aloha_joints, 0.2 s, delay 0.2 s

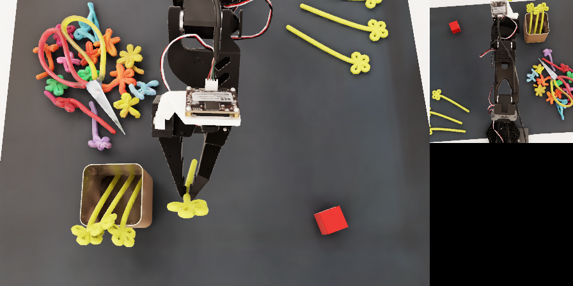R joints 2 5 -9 34 98, 336 -2 179, 87 -2 -49, 2 -100 7, 3. Camera 385 14 561, -24 -1 -97, -4 100 0
[0.029, 0.080, -0.152, 0.591, 1.703, 0.03]

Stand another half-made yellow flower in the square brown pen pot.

[0.185, 0.181, -0.277, 0.493, 1.726, 0.00]
